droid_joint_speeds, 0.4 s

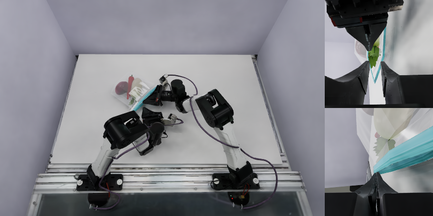R joints 32 139 81 45 -46 70, 401 113 61, 20 97 -17, 14 -20 -97, 0. L joints -54 124 35 76 -57 66, 347 106 52, 99 8 -12, -10 -24 -97, 20. Camera -170 29 967, 50 -1 -86, -1 -100 0

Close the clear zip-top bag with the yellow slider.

[0.02, 0.01, 0.04, -0.04, 0.01, -0.01, 1.00, 0.00, 0.00, 0.00, 0.00, 0.00, 0.00, 0.78]
